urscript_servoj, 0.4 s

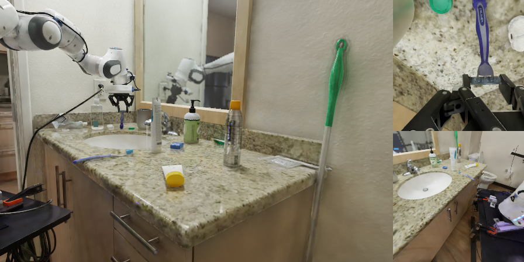R joints 4 56 1 -58 10 134 -30, 865 94 95, 34 16 -92, -46 89 -2, 39. Camera -280 -836 224, 91 38 -16, 39 -92 4
servoj([0.0729, 0.9696, 0.0155, -1.0129, 0.1692, 2.3452, -0.5272])
rq_move(137)

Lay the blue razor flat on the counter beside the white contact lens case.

servoj([-0.0008, 1.0617, 0.1480, -1.0812, 0.2794, 2.6927, -0.6816])
rq_move(254)
